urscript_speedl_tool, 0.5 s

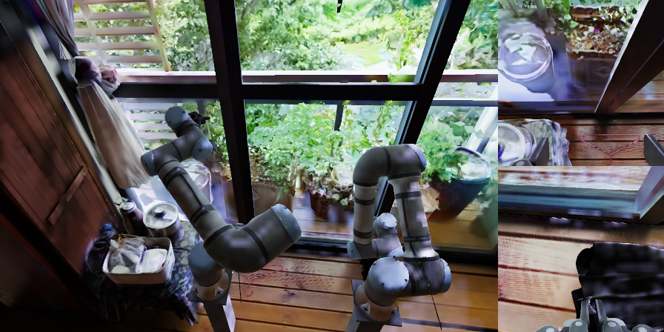R 489 1384 862, -11 97 20, 99 12 -4, 9. L -256 793 981, 8 89 45, 99 -2 -14, 88. Camera 1703, -5 67 74, 100 7 0

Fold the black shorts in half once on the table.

speedl(in_tool([0.013, 0.085, -0.090, 0.68, 0.05, 0.14]), a=5) # right
rq_move(255) # right
speedl(in_tool([0.000, 0.000, 0.000, 0.00, 0.00, 0.00]), a=5) # left
rq_move(0) # left
